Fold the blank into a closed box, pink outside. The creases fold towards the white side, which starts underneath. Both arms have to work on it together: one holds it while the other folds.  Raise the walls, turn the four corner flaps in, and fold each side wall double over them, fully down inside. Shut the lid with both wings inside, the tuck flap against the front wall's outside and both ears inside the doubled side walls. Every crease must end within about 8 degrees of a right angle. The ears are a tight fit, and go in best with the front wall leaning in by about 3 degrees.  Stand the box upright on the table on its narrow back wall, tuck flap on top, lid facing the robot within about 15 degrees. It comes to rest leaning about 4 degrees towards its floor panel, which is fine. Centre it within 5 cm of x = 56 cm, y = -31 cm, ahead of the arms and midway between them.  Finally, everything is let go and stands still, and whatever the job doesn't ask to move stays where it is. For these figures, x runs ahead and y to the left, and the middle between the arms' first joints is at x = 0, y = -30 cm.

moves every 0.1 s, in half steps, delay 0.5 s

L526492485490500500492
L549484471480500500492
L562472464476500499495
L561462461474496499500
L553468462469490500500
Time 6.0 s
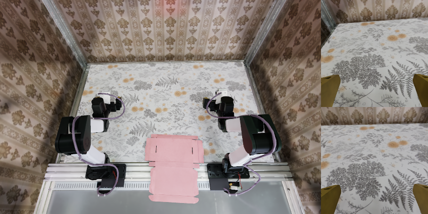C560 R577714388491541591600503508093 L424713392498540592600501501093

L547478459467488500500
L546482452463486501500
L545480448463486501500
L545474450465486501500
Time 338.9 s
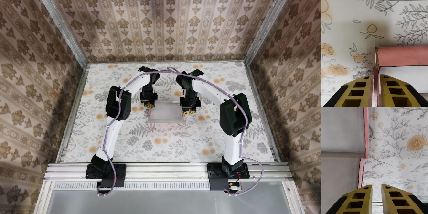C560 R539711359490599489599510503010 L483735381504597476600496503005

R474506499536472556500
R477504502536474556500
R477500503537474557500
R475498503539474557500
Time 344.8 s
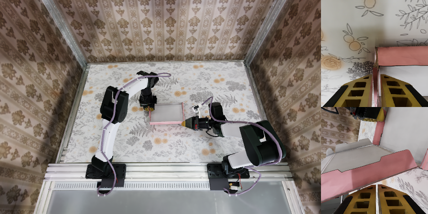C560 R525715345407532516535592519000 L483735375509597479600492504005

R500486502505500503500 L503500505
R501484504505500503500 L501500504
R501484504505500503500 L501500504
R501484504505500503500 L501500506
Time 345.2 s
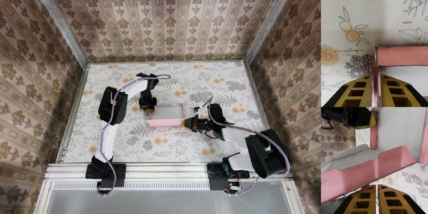C560 R525716344409537519539592504000 L483736373509597479600491505005

R500484502505500503500 L501500506
R500486502505498503500 L501500506
R500488502 L501500504
R500492500 L501500504
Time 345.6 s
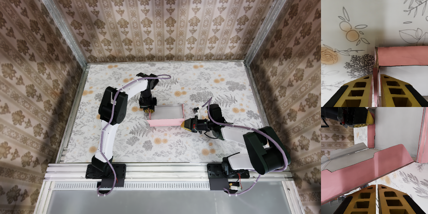C560 R525716344409537519539592504000 L483736373509597479600492505005

R500494500 L501500506
R500494502 L501500506
L501500504
L501500504
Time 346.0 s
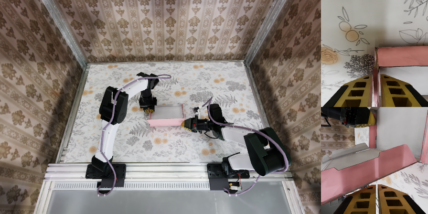C560 R525715344409536520538592505000 L483736373509597478600492505005

L501500504
L499500504
L501500504
R502496502510498500500 L499494504502500502500
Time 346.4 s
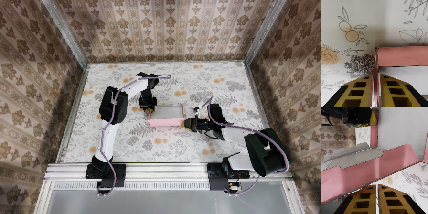C560 R525714344409536520537593506000 L483736373509597478600492505005

R502490502516494499500 L499490504499500504500
R502486500522492500500 L499486506497500505500
R502482500526490501500 L495480503494502507500
R502482498528488502500 L491476494494502509500
R502484498528488502500 L486472487492502511500
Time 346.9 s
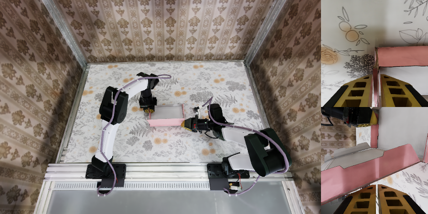C560 R525714344409535520537593507000 L483736373509597478600492505005

R500488498520490502500 L484472480490502510500
R500492498514494501500 L482474478490502510500
R498492498500502500500 L480478465490500510500
R498492498488510498500 L478478457492500511500
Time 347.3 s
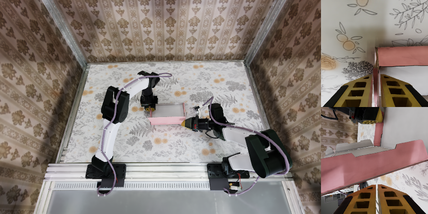C560 R525712344408533520536591518000 L485736377509597479600491505005

R498492498478518498500 L479480451492500511500
R500498498469522494500 L480476447492500509500
R500506500461526492500 L483474445494500509500
R502508500459526492500 L483472445494498507500
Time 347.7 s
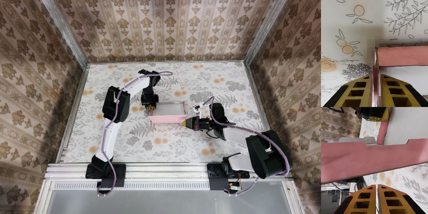C560 R525711344407531519535590525000 L486735377509597478600492505005

R501508504463528492500 L484472446496498507500
R501508506467528493500 L486472448496498507500
R499508506471528494500 L488472451496498507500
R499508506473528494500 L487472454497498505500
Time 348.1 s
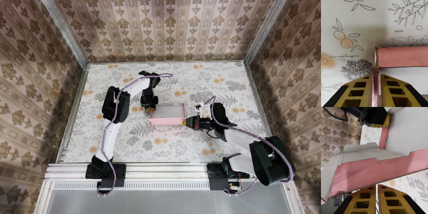C560 R526709344408533522537592517000 L485736374508597477600493504005

R498506508475528495500 L487472454497496505500
R500506508475528495500 L487472454497496505500
R502508509481522494500 L488472459497496505500
R502506509487518495500 L489472465497498505500
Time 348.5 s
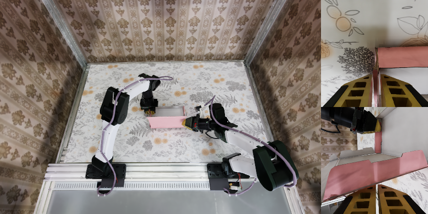C560 R526709343411538526539592500000 L484736369507597476600494504005

R502504509491512496500 L488470469
R501502506493510496500 L488470471
R501502506495508497500 L488470471
R499506506496508497500 L488476471
